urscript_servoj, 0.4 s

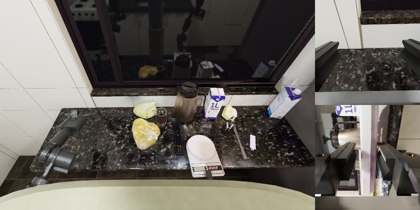R joints -114 85 54 -44 34 -78 70, 348 -241 36, 100 2 1, 1 0 -100, 30. L joints -80 -94 104 -106 31 34 -26, 652 402 161, 92 3 -40, 3 -100 0, 78. Torso joints 256. Base. Camera 118 -2 806, 67 0 -75, 0 -100 0
servoj([-1.9830, 1.4754, 0.9442, -0.7756, 0.5993, -1.3538, 1.2183]) # right
rq_move(156) # right
servoj([-1.3898, -1.6436, 1.8232, -1.8569, 0.5384, 0.5949, -0.4601]) # left
rq_move(0) # left
set_torso([0.256])
set_base([0.000, 0.000, 0.0000])

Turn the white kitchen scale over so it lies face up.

servoj([-1.9620, 1.4730, 0.9460, -0.7845, 0.6051, -1.3252, 1.2156]) # right
rq_move(151) # right
set_base([0.000, 0.000, 0.0004])
